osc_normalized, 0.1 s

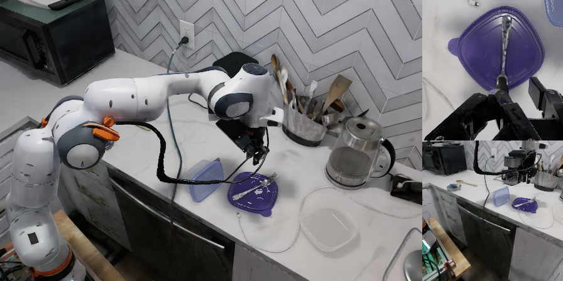R 631 -268 169, 1 -7 -100, 24 97 -6, 27. Camera -45 -733 1055, 51 50 -70, 70 -72 0

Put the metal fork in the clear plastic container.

[0.003, -0.005, -0.101, 0.002, 0.004, -0.004, 0.33]
